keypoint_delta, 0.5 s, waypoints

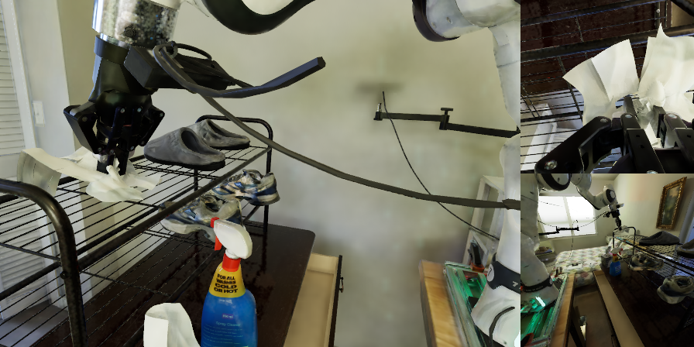R -200 119 422, -28 95 13, -47 -2 -88, 20. Camera 529, 1 27 96, 100 -4 0

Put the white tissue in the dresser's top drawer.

R558447495473490499491492533
